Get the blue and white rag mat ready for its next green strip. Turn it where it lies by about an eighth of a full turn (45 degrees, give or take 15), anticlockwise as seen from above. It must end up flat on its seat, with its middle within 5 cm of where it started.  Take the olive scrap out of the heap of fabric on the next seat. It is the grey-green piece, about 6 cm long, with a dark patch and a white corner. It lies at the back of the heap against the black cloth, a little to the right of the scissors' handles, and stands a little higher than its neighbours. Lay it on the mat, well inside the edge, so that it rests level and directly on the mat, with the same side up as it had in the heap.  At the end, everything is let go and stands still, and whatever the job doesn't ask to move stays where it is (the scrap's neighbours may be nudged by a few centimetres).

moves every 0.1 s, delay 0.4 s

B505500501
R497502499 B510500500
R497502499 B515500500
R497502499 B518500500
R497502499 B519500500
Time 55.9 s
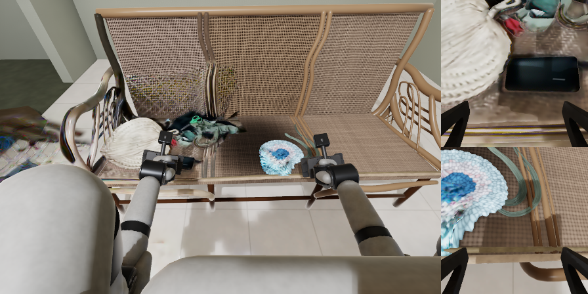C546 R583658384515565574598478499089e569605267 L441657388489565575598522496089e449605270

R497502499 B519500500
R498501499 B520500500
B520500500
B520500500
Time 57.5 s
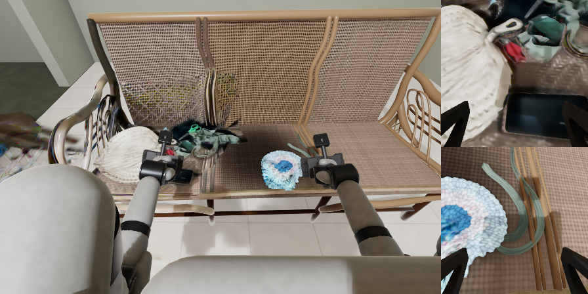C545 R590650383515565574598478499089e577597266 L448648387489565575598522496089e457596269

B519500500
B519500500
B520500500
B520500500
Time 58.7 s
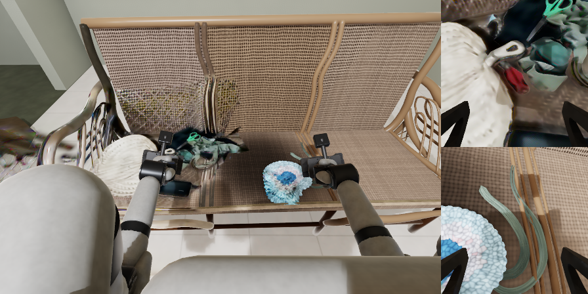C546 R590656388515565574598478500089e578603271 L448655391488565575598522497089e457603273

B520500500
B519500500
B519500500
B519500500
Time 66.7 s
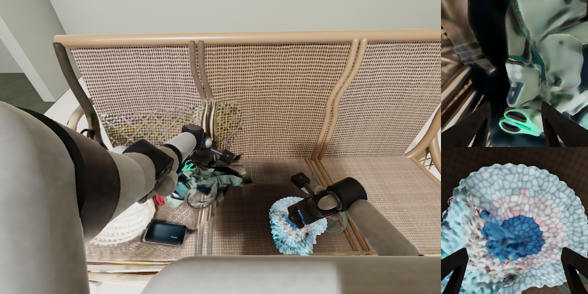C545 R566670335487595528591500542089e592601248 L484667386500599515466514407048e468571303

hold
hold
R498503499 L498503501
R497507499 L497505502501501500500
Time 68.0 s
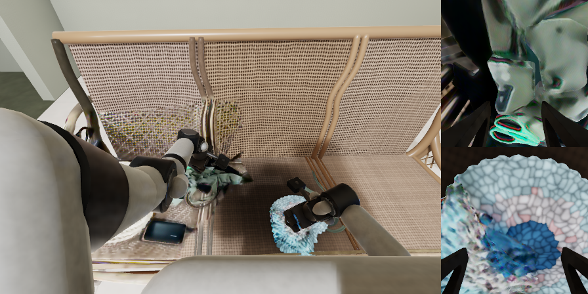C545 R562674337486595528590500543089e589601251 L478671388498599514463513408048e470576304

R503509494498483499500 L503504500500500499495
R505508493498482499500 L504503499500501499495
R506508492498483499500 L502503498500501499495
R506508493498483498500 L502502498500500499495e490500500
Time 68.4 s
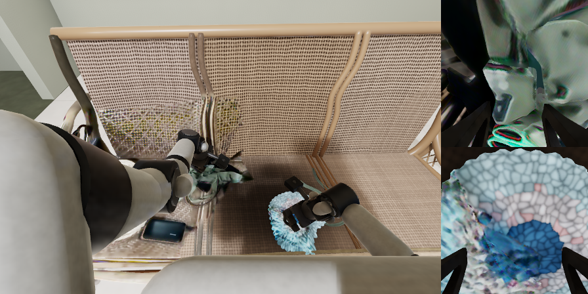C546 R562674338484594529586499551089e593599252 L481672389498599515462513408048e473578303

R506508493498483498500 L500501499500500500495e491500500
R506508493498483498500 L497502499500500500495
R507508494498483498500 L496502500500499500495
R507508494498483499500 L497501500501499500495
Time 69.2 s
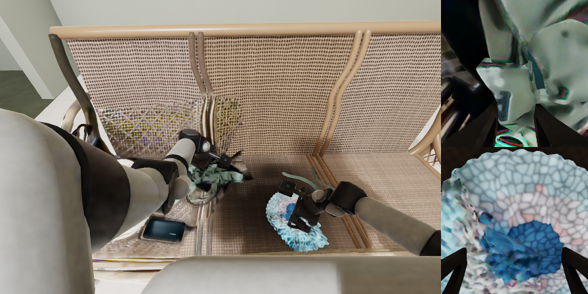C546 R561674339472594518549498587089e605584261 L483671388501599515462514409033e472577303

R505488494498497499500 L509503498500501499495
R503490497 L503502500500500499495
R499488499
R498486499 L498501500
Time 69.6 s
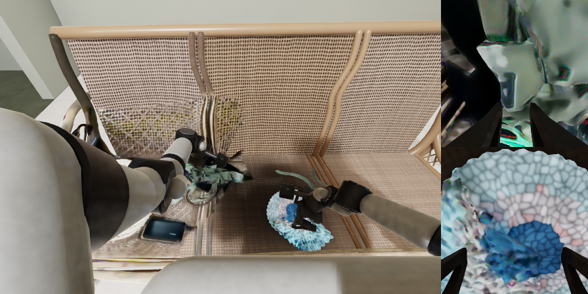C546 R562673338470595511530498595089e607580264 L480671389499599515463514408025e471577303

R498485500 L502502499
R499488501
R499491500 L498501501
R498492500
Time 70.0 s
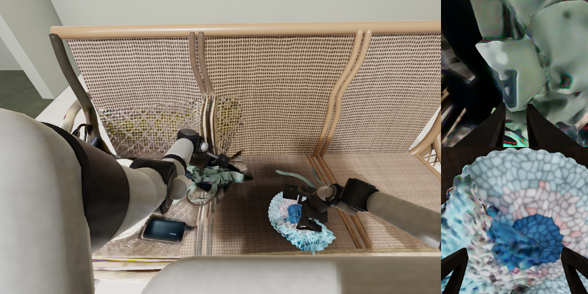C546 R564669336471595509528500596089e610577263 L481671389500599515462514409019e471577303

R498495500
R498495500 L501502499
R498493500
R498491500
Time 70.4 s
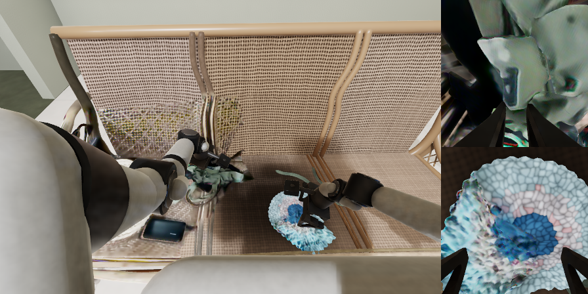C546 R564665336471595509528500596089e612574263 L482671389500599515462514409019e471577303

R498494501
R499498500
hold
R498500500
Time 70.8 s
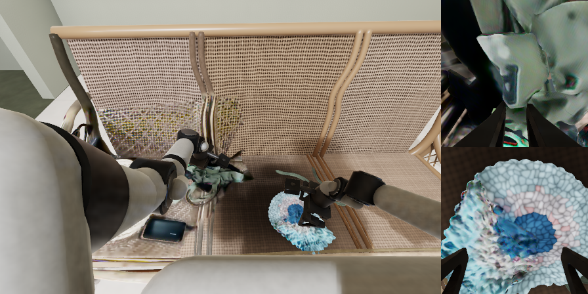C546 R563663336471595509528500596089e612573263 L481671389500599515462514409019e471577303

R497500500
R497500500
R498500500
hold
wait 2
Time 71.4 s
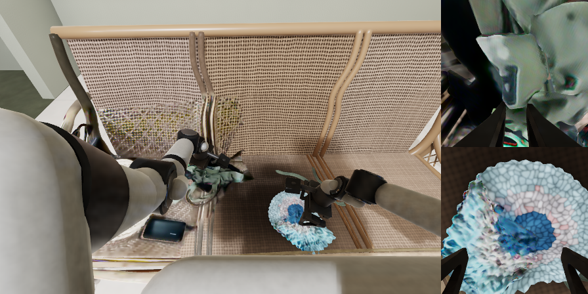C546 R564662336471595508528500596089e613572263 L481671389500599515462514409019e471577303

hold
L500497500
L500494500
L497487501500498501500
L491481504501495502500
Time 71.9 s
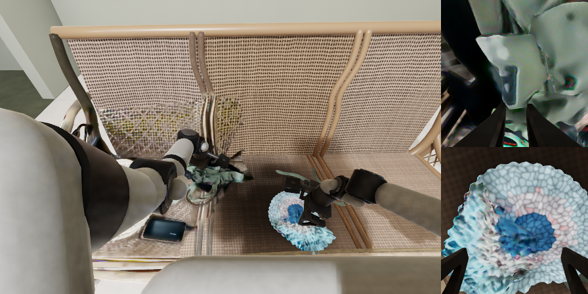C546 R563662336471595508528500596089e613572263 L481671389500599515462514409019e471577303

L499481504501491501511
L506485503502488499511e489513489
L507493500501492499506e495513491
L509503493499494499512
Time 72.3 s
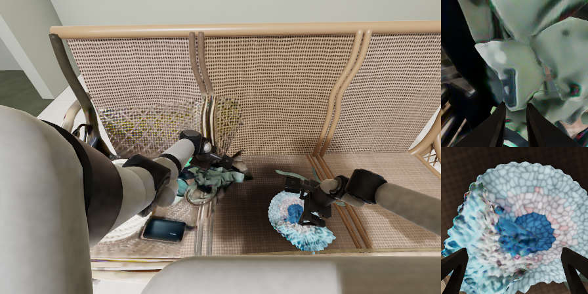C546 R563662336471595508528500596089e613572263 L485670386501599513462513408019e467577302

L506503494499493500511
L511498497500494499507
L510496500500495499500
L509497499500495499500
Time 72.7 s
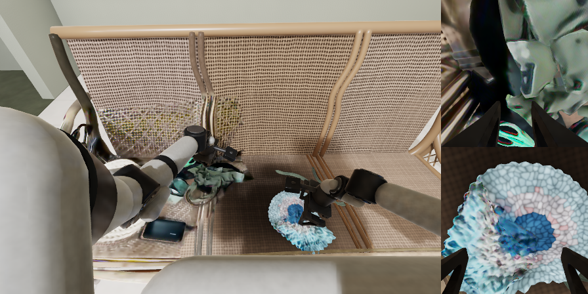C546 R563662336471595508528500596089e613572263 L487665387500599515474515405032e462579299

L511498498500495499505
L511498498500495499505
L509498499500496499500
L506497501
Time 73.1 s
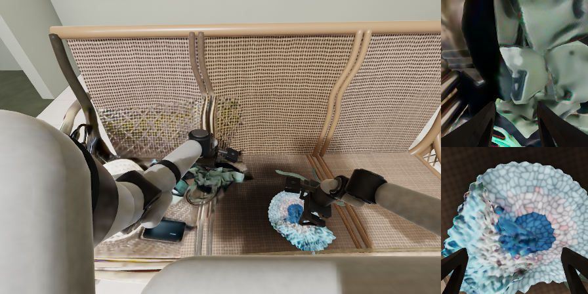C546 R563662336471595508528500596089e613572263 L488666385499599514483514402040e463581298

L504497501
L503498501
L503498502
L502498501
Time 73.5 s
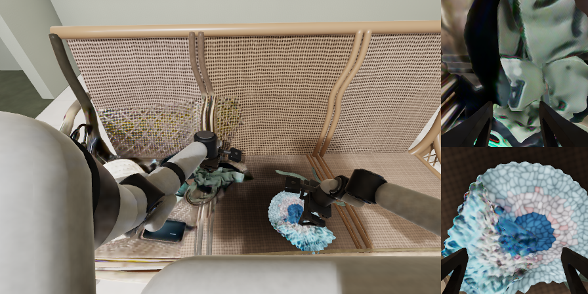C546 R563662336471595508528500596089e613572263 L490666384499599514489514402044e464583297

L502498501
hold
hold
hold
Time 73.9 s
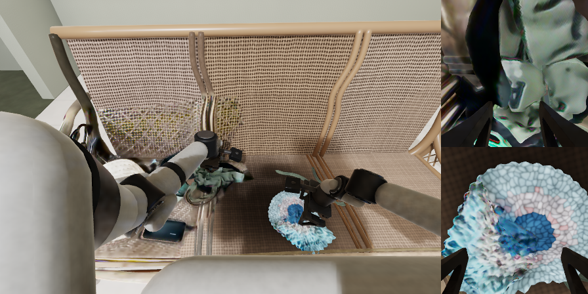C546 R563662336471595508528500596089e613572263 L491666384499599514489514402044e464583297

L501501499500498499500
L503501498500496499500
L506503496500494499500
L507506493500493498500
L508509494500496498500
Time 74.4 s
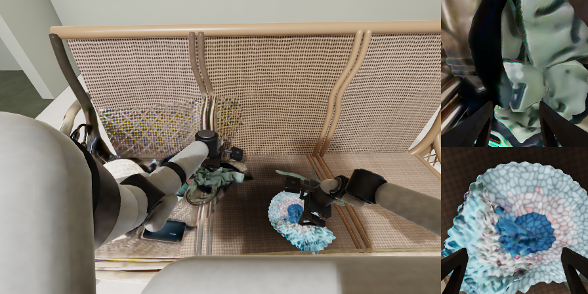C546 R563662336471595508528500596089e613572263 L491665385499599514490514402044e464583297

L506511498
L502507501
L500508500
L498509502
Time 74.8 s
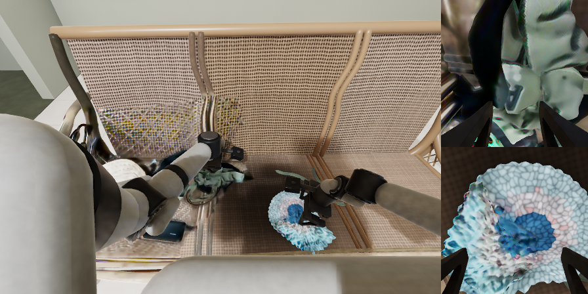C546 R563662336471595508528500596089e613572263 L492665383500599514498514401044e465584296

L498509501
L499507501
L499507502
L499508501
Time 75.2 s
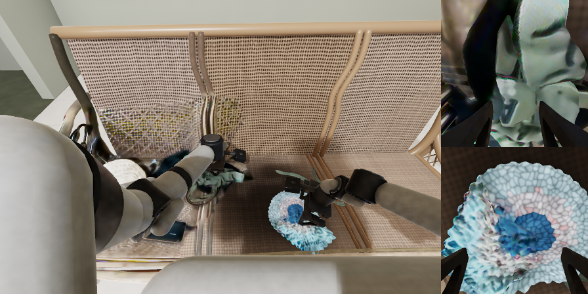C546 R563662336471595508528500596089e613572263 L494668382501599514498514401044e467585296

L499507500
L499509499
L498508499
L498507498
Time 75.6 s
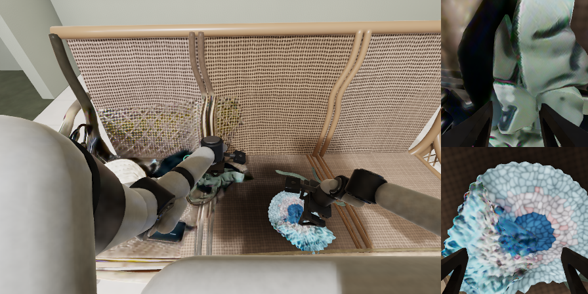C546 R563662336471595508528500596089e613572263 L494670383501599514498514401044e468584297

L498505498
L498505498
L498505498
L498505498
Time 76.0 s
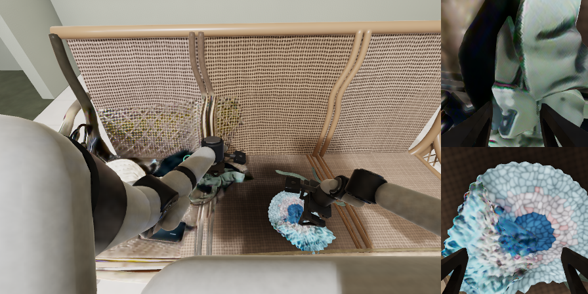C546 R563662336471595508528500596089e613572263 L495671383501599515498515401044e470584298

L498505498
L498505498
L498505498498500501495
L498505497497500501495
L498504497495500501495
L499504497494500500495
L497503498495500500495
L500502498498500500495
L499502498499500501495
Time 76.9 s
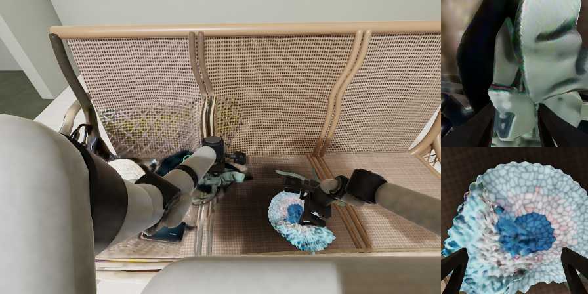C546 R563662336471595508528500596089e613572263 L495672383500599513498513401040e471583299

L499502499499500500495
L499502499499500500495
L499502499499500501495
L499501500500500500495
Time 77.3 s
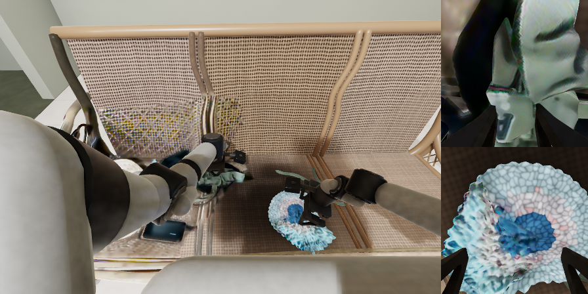C546 R563662336471595508528500596089e613572263 L495672383501600508498508400033e474580301

L500501500500500500495
L500500501500500500508
hold
hold
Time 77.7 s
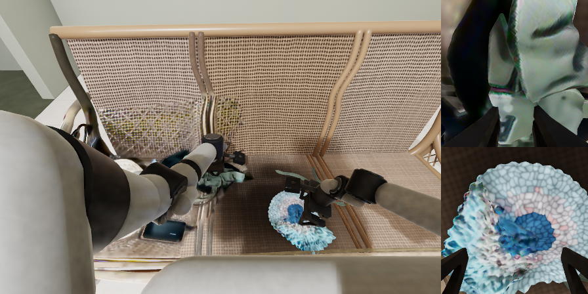C546 R563662336471595508528500596089e613572263 L494673382500600508498508400029e474580301

hold
hold
hold
hold
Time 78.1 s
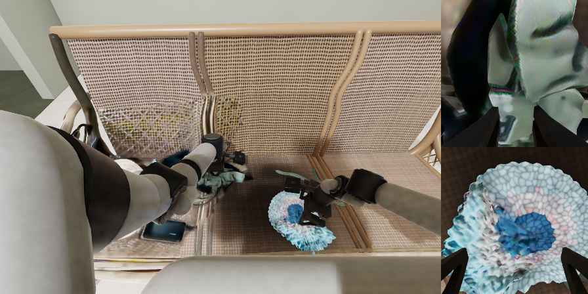C546 R563662336471595508528500596089e613572263 L494673382500600507498507400029e474580301

hold
L500499500
L500496500
L500489501
L500485501
L499480500
L497476499
L497479499
L497485500
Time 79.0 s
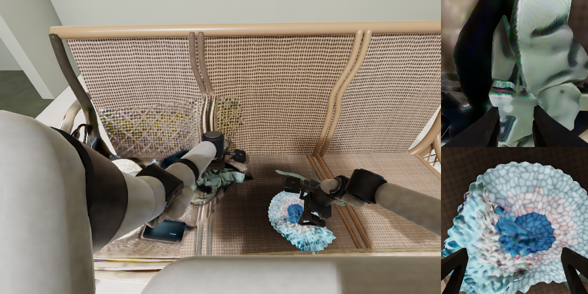C546 R563662336471595508528500596089e613572263 L495669383500600507498507400029e471580300

L499493500
L501498500
L502499501
L501499501
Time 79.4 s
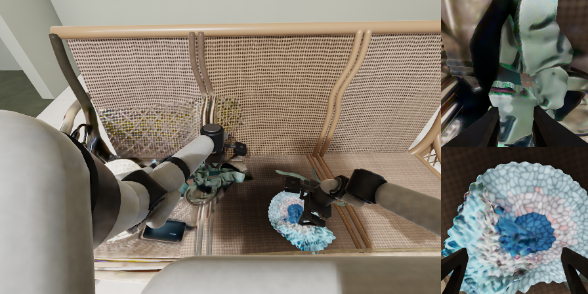C546 R563662336471595508528500596089e613572263 L494660382500600507498507400029e465581298

L501499501
L502499501
L501499501
hold
hold
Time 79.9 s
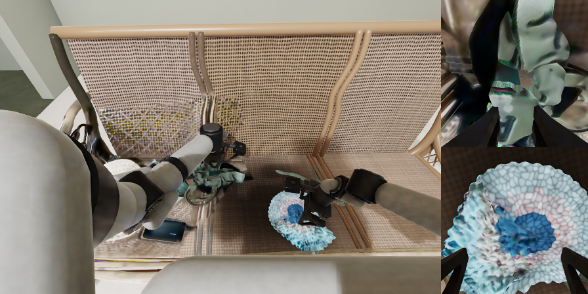C546 R563662336471595508528500596089e613572263 L494660382500600507498507400029e464581298

hold
hold
hold
R507500498 L507501496
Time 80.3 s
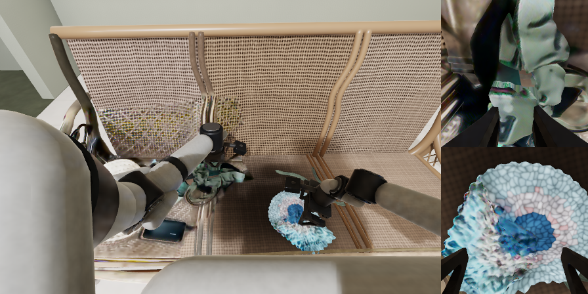C546 R563662336471595508528500596089e613571263 L494659382500600507498507400029e464581298

R514498496 L513501492
R527496493 L523502485
R533497489 L528505480
R533498489 L527507479
R533497490 L526506480
R533495490 L530503481
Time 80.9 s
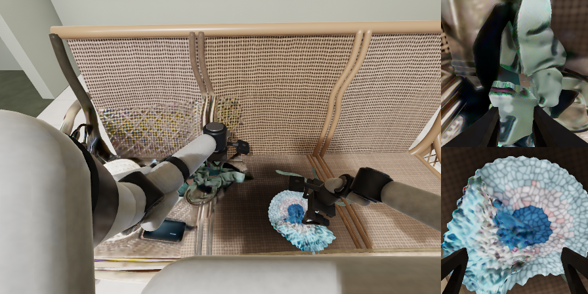C546 R567660336470595509529500596089e615569262 L497657381500600508498508400028e464582297

R536495489 L535502480
R538496488 L534503479
R539497488 L532503479
R540497489 L532503479
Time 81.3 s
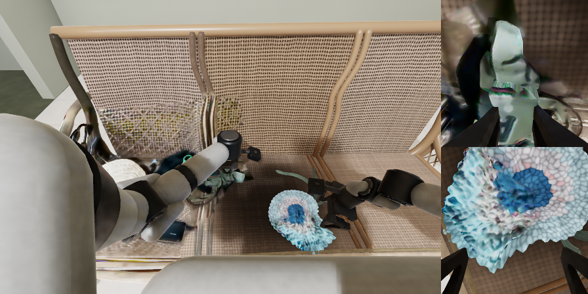C546 R579658332470595508529501596089e619560259 L507659374499600507499507400028e465585295

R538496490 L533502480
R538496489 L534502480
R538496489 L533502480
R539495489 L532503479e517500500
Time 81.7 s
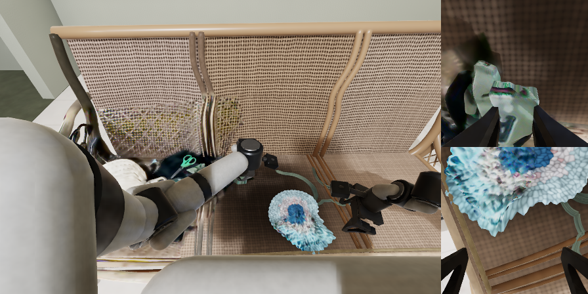C546 R592655327470595508528501596089e622550257 L519659366499600507498507400028e470587293

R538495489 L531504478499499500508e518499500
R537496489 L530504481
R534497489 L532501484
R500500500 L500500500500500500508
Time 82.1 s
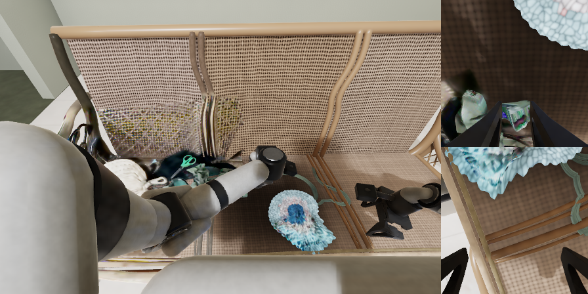C546 R606652324470595508528500596089e623542256 L532658358500600508498508400026e476588292

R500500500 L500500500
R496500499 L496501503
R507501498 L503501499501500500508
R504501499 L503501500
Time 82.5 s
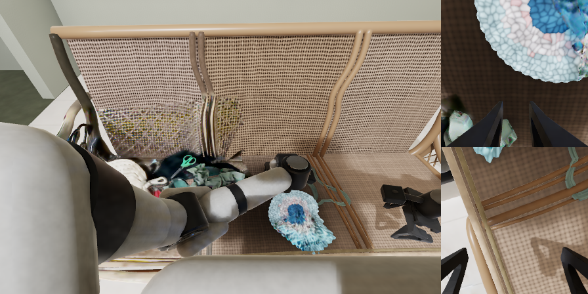C546 R620650321472595510529499596089e623537256 L543658351500600507498507400025e482587292

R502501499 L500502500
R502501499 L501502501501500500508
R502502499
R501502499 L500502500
